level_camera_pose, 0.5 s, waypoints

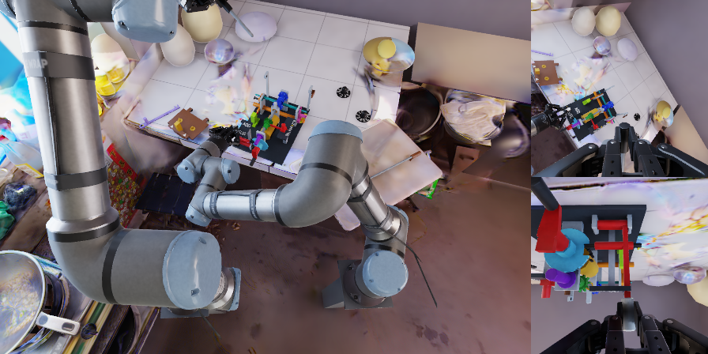R -143 909 697, 39 36 84, -91 0 42, 17. L -104 354 611, 17 79 59, 73 -50 46, 13. Camera 1068, -2 89 47, 100 2 0
R464727424539536584409500542017 L474588403517579559573450546013

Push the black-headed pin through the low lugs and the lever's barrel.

R464728424540536584409500542000 L474588403517579559573450546000
